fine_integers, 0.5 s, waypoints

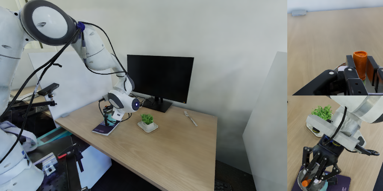R 451 285 141, -21 90 -39, 97 23 0, 18. Camera 234 -503 571, 53 75 -40, 81 -58 -1
45122,28473,14081,-12876,-16299,-8526,1760

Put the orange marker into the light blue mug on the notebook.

45143,28502,14205,-12840,-16386,-8518,379
